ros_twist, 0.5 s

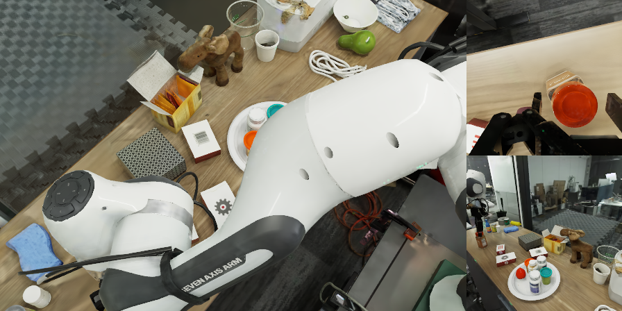R 491 393 99, -20 5 -98, 22 98 0, 66. Camera 281 404 898, 30 -36 -88, -77 -64 0

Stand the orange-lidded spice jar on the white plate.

twist: {linear: {x: 0.000, y: -0.001, z: 0.001}, angular: {x: -0.01, y: 0.00, z: 0.02}}
gripper: {position: 0.015}
